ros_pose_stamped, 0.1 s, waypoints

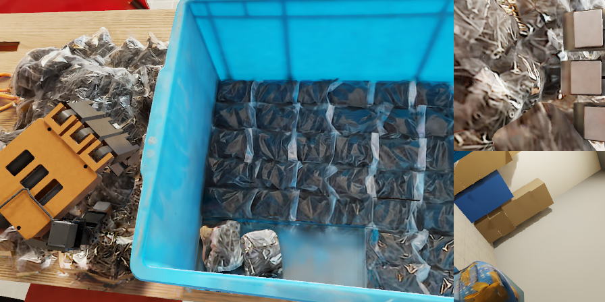R 326 -426 123, 93 2 -37, 0 100 4, 114, tips -129 -30 147, -226 -162 112, -204 -195 108, -175 -221 95. L 529 281 100, -2 22 -98, 98 20 2, 40, tips -134 60 128, -143 114 124, -112 135 125, -83 154 111. Camera 389 -72 758, 32 22 -92, 17 -97 -17
right_pose: {position: {x: 0.3256, y: -0.4260, z: 0.1225}, orientation: {x: 0.011, y: 0.828, z: 0.019, w: 0.560}}
right_gripper: {position: 0.1140}
right_thumb: {thumb_x: -0.1290, thumb_y: -0.0299, thumb_z: 0.1473}
right_index: {index_x: -0.2259, index_y: -0.1620, index_z: 0.1115}
right_middle: {middle_x: -0.2038, middle_y: -0.1949, middle_z: 0.1079}
right_ring: {ring_x: -0.1755, ring_y: -0.2205, ring_z: 0.0955}
left_pose: {position: {x: 0.5285, y: 0.2814, z: 0.1003}, orientation: {x: -0.627, y: -0.771, z: -0.079, w: 0.078}}
left_gripper: {position: 0.0395}
left_thumb: {thumb_x: -0.1341, thumb_y: 0.0602, thumb_z: 0.1281}
left_index: {index_x: -0.1432, index_y: 0.1143, index_z: 0.1240}
left_middle: {middle_x: -0.1116, middle_y: 0.1346, middle_z: 0.1250}
left_ring: {ring_x: -0.0832, ring_y: 0.1542, ring_z: 0.1112}

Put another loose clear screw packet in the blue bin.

right_pose: {position: {x: 0.3248, y: -0.4248, z: 0.1208}, orientation: {x: 0.012, y: 0.829, z: 0.018, w: 0.559}}
right_index: {index_x: -0.2255, index_y: -0.1618, index_z: 0.1119}
right_middle: {middle_x: -0.2029, middle_y: -0.1943, middle_z: 0.1088}
right_ring: {ring_x: -0.1749, ring_y: -0.2201, ring_z: 0.0960}
left_pose: {position: {x: 0.5259, y: 0.2804, z: 0.1120}, orientation: {x: -0.625, y: -0.773, z: -0.077, w: 0.076}}
left_gripper: {position: 0.0381}
left_thumb: {thumb_x: -0.1337, thumb_y: 0.0603, thumb_z: 0.1281}
left_index: {index_x: -0.1439, index_y: 0.1149, index_z: 0.1234}
left_middle: {middle_x: -0.1118, middle_y: 0.1347, middle_z: 0.1247}
left_ring: {ring_x: -0.0829, ring_y: 0.1538, ring_z: 0.1108}
